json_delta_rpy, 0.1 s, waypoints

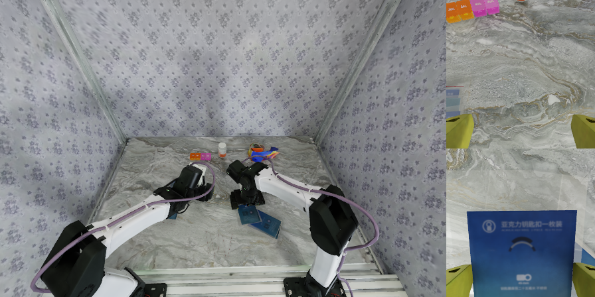R 284 -94 75, 8 -2 -100, 14 -99 3, 75. L 347 92 130, 66 -26 -70, -33 -94 4, 71. Camera -76 25 811, 68 -3 -73, -3 -100 1

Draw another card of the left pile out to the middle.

{"right": {"position": {"x": -20.2, "y": -36.9, "z": 11.5}, "rotation": {"roll": 1.9, "pitch": -4.8, "yaw": 29.1}, "grip": 0.69}, "left": {"position": {"x": 0.8, "y": 102.0, "z": -49.9}, "rotation": {"roll": 9.6, "pitch": 21.3, "yaw": 5.4}, "grip": 1.00}}
